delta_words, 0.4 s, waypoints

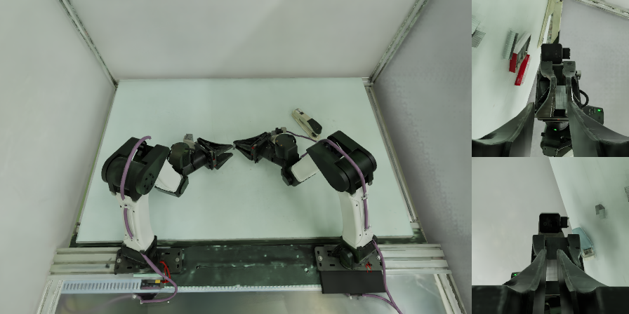R 4 790 486, -76 21 61, 2 95 -32, 11. L -33 793 460, 72 23 65, 1 -95 33, 33. Camera 867, -1 88 48, 100 1 0

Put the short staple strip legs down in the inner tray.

R right 2 up 3 away 1 tipaway 2 ccw 1 tipright 2 close 4 L left 20 up 16 near 18 tipaway 4 tipleft 11 close 1
